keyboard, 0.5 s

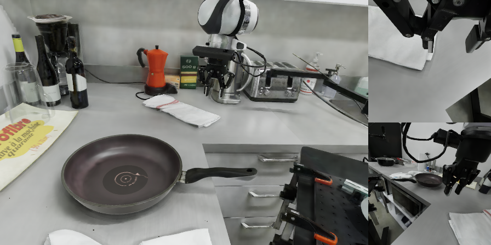R 132 311 850, -2 100 -8, 88 -2 -47, 48. Camera 466, 3 46 89, 100 -7 0

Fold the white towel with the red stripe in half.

> d3 f41 w30 i2 e9 l1
